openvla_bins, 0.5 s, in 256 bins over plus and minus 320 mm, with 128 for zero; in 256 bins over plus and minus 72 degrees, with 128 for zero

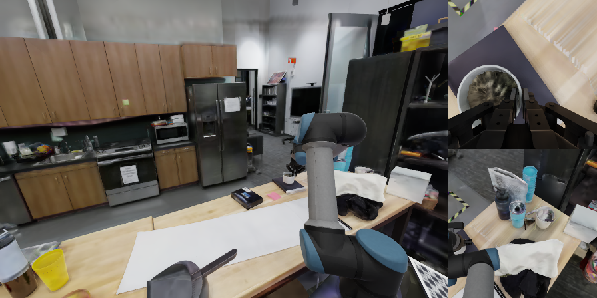R 502 180 1271, 10 82 56, 94 11 -33, 7. Camera 683, -6 -95 -31

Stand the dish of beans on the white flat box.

128 129 128 128 128 128 0
